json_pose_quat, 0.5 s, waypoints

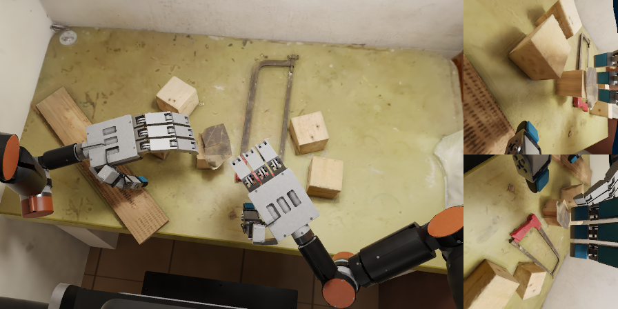R 361 -58 158, 37 15 -91, -91 -10 -39, 57, tips -102 -57 141, -112 -130 143, -84 -145 139, -58 -161 136. L 420 183 81, 15 -29 -95, 73 -62 30, 125, tips -103 41 146, -147 190 136, -116 205 135, -83 215 135. Camera 62 -55 1167, 35 4 -93, 12 -99 0
{"right": {"position": [0.361, -0.058, 0.158], "rotation": [0.185, -0.737, 0.643, -0.092], "gripper": 0.057, "thumb": [-0.102, -0.057, 0.141], "index": [-0.112, -0.130, 0.143], "middle": [-0.084, -0.145, 0.139], "ring": [-0.058, -0.161, 0.136]}, "left": {"position": [0.420, 0.183, 0.081], "rotation": [0.163, 0.899, 0.406, 0.008], "gripper": 0.125, "thumb": [-0.103, 0.041, 0.146], "index": [-0.147, 0.190, 0.136], "middle": [-0.116, 0.205, 0.135], "ring": [-0.083, 0.215, 0.135]}}

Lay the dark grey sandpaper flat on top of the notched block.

{"right": {"position": [0.358, -0.061, 0.161], "rotation": [0.186, -0.737, 0.643, -0.093], "gripper": 0.060, "thumb": [-0.102, -0.058, 0.141], "index": [-0.112, -0.129, 0.142], "middle": [-0.084, -0.144, 0.139], "ring": [-0.057, -0.161, 0.136]}, "left": {"position": [0.420, 0.183, 0.086], "rotation": [0.167, 0.899, 0.406, 0.006], "gripper": 0.128, "ring": [-0.083, 0.214, 0.135]}}
